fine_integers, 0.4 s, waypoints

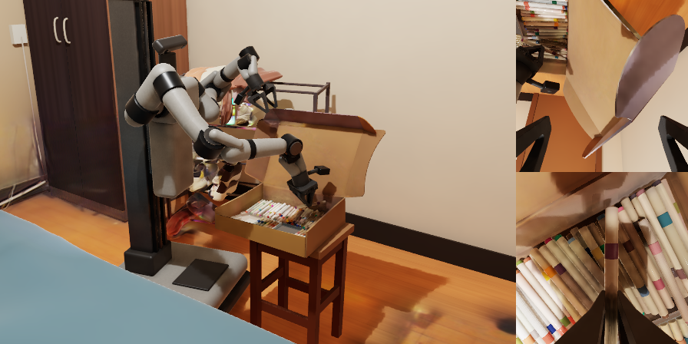R 484 36 77, 22 25 -94, 75 -67 0, 9. L 279 236 358, 57 -3 -82, 4 100 -1, 89. Camera 894 -1666 829, -31 89 -34, 94 33 0
48401,3554,7742,-27048,-12115,-4632,920,27890,23563,35830,455,25330,-220,8931

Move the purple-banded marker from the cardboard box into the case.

33339,-4228,7092,-24142,-16111,-4295,36,27890,23563,35832,455,25330,-219,8931
